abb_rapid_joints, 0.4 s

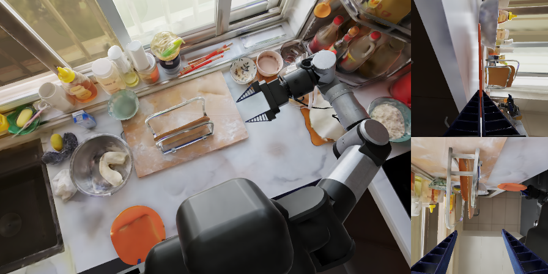R joints -35 -69 27 -63 -145 91 -16, 359 -248 221, 3 92 -38, -100 0 -7, 75. L joints 48 39 -30 -69 16 -82 -1, 35 295 42, 96 -27 -12, 12 -3 99, 4. Camera 132 -9 1065, 22 -10 -97, -39 -92 0
T_ROB_R: MoveAbsJ [-34.6,-68.8,26.8,-62.7,-145.3,91.2,-16.4], vmax, fine, tool0;
T_ROB_R: g_MoveTo 74.8;
T_ROB_L: MoveAbsJ [48.4,39.0,-29.9,-69.4,16.1,-82.3,-1.1], vmax, fine, tool0;
T_ROB_L: g_MoveTo 4.2;

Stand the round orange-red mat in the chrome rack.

T_ROB_R: g_MoveTo 75.1;
T_ROB_L: MoveAbsJ [51.8,43.1,-28.6,-81.3,16.3,-79.3,-0.2], vmax, fine, tool0;
T_ROB_L: g_MoveTo 0.0;
